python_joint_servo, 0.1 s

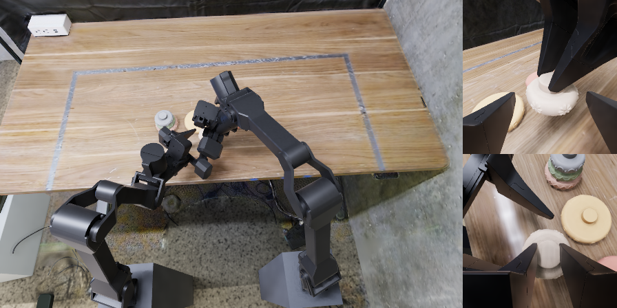R joints 24 115 92 -41 -22 -40, 412 9 109, 22 51 -83, 94 -35 3, 18. L joints -21 110 35 62 22 9, 400 26 91, 71 -67 -21, -70 -71 -7, 66. Camera -13 -38 848, 43 -2 -90, -7 -100 -1
right.servo_j([0.426, 2.013, 1.608, -0.710, -0.382, -0.707])
right.gripper.move(0.018)
left.servo_j([-0.368, 1.918, 0.609, 1.078, 0.384, 0.163])
left.gripper.move(0.066)

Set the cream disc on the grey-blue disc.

right.gripper.move(0.013)
left.servo_j([-0.389, 1.965, 0.668, 1.069, 0.371, 0.161])
